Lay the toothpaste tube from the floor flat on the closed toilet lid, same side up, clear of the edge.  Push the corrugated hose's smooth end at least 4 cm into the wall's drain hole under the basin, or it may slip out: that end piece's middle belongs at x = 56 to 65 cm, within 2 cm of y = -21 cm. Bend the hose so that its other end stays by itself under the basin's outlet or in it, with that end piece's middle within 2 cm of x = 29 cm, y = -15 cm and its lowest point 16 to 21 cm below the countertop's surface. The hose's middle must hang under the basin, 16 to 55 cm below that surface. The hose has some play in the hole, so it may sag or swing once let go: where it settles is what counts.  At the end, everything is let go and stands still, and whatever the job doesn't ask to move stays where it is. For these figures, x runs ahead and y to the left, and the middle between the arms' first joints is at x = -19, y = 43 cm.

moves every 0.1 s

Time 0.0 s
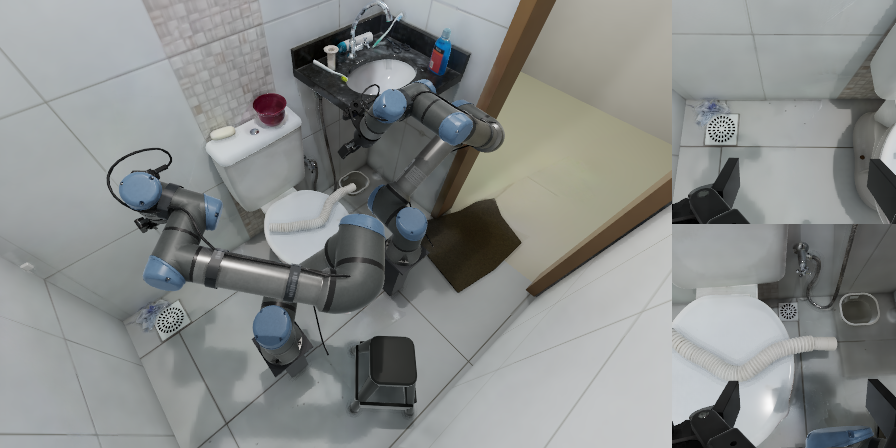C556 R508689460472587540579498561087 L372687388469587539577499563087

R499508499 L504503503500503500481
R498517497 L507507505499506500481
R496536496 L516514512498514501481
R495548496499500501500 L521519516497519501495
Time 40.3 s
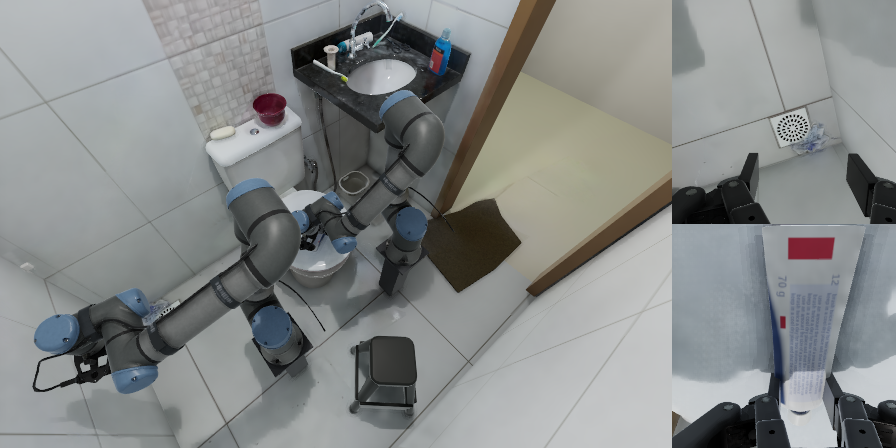C556 R479784440521587545410500543032 L337737309481597513409488461064

R500501500500500500531
R500501501501500500531
R500500501501500500531
R500500500500500500525
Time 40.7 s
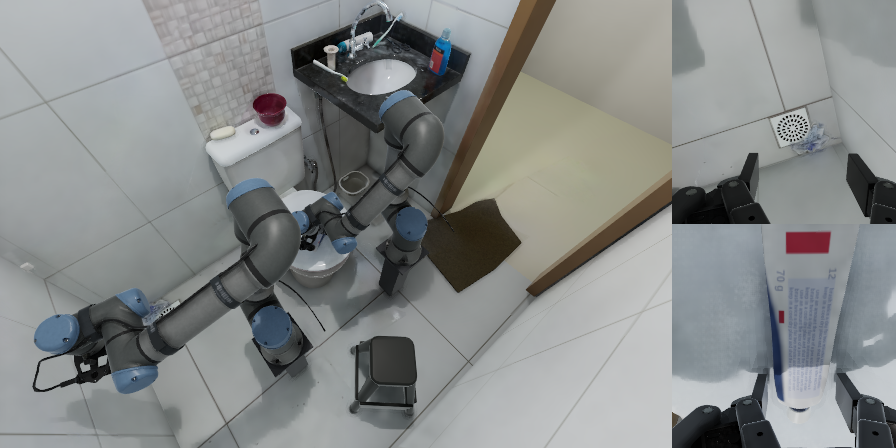C556 R479784441521586546410500543051 L337737309481597513409488461064

R501500500500500499513
hold
hold
hold
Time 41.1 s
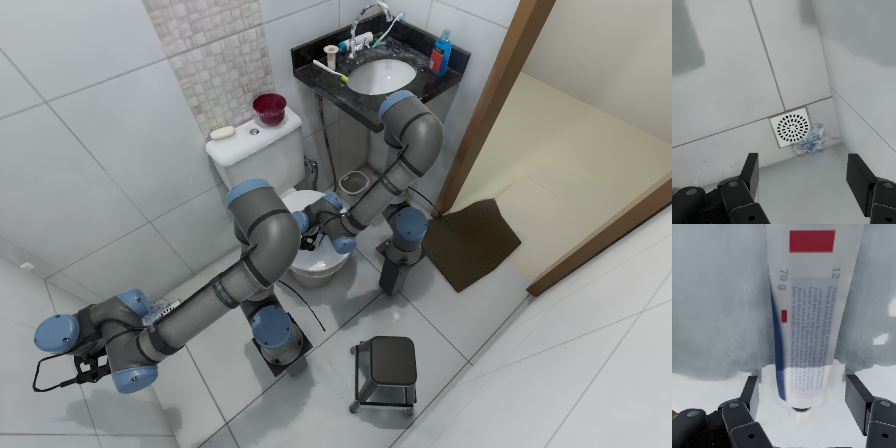C556 R479784441522586546410500543063 L337737309481597513409488461064

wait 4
R499493498
R498486495
R495470490
R494460486
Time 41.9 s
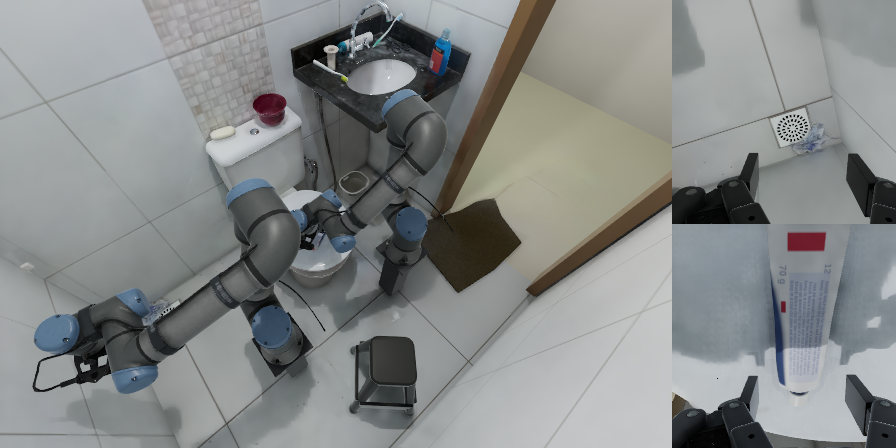C556 R478778439522586546410500543063 L337737309481597513409488461064

R492452484
R493453483
R494463487
R496473490
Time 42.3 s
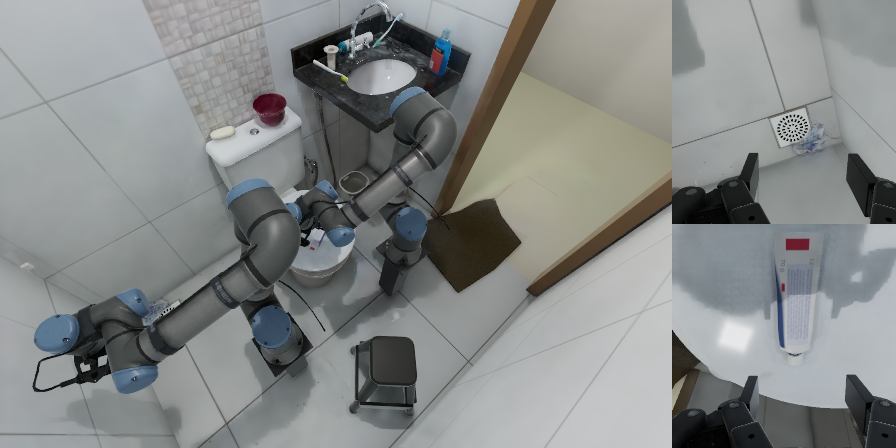C556 R476763434522586546410500543063 L337737309481597513409488461064

R498487496
R500494497
hold
hold
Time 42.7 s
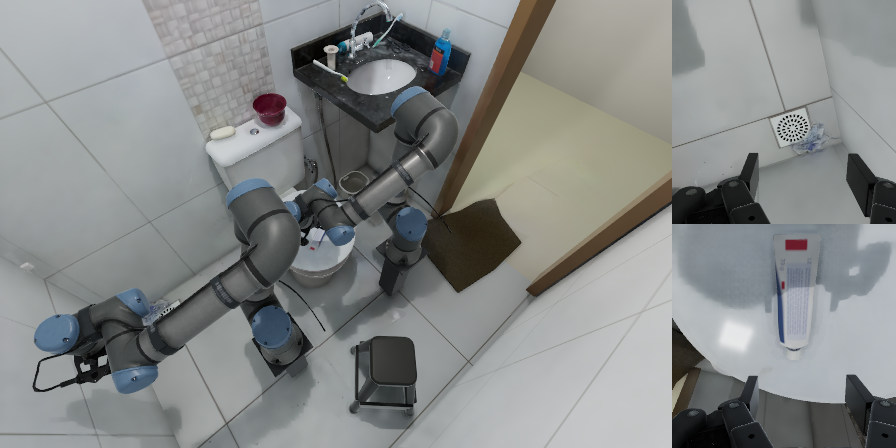C556 R475760433522586546410500543063 L337737309481597513409488461064

hold
hold
hold
hold
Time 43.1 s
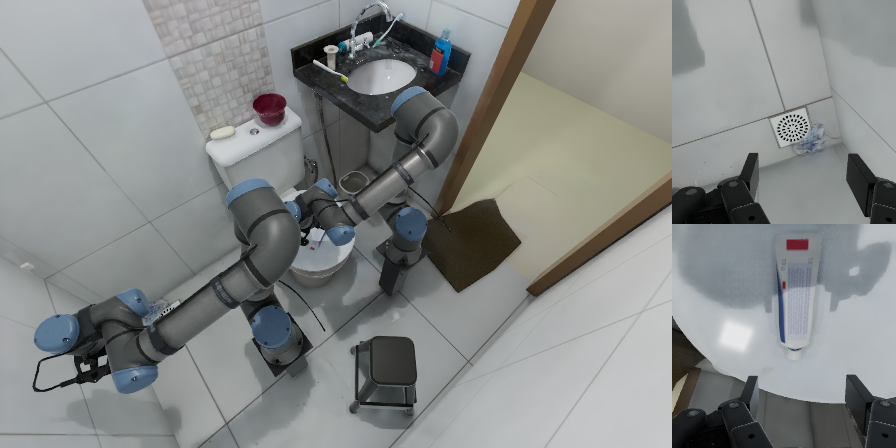C556 R475761433522586546410500543063 L337737309481597513409488461064

hold
hold
hold
hold
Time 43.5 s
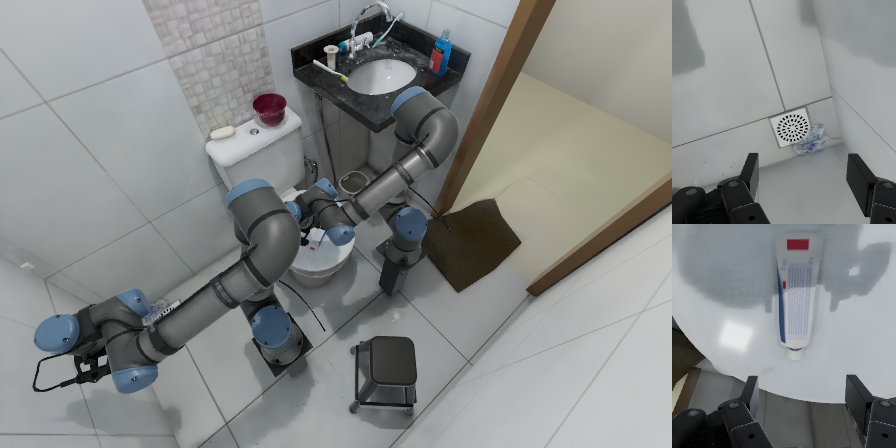C556 R475761433522586546410500543063 L337737309481597513409488461064

hold
hold
hold
hold
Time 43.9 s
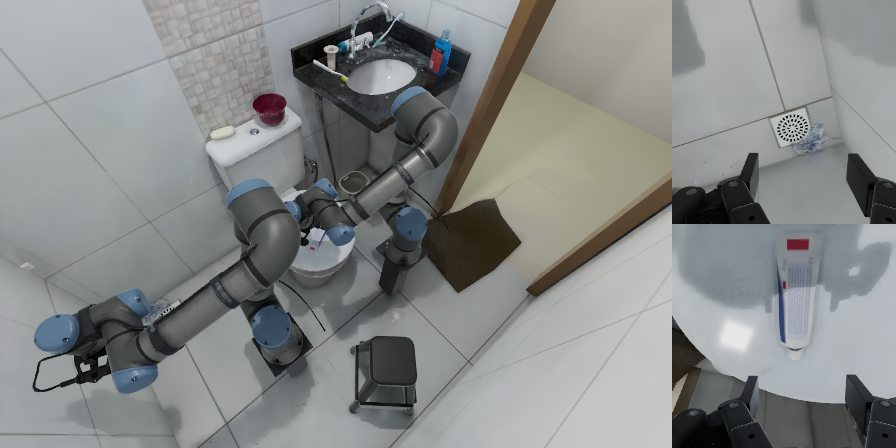C556 R475761433522586546410500543063 L337737309481597513409488461064

done
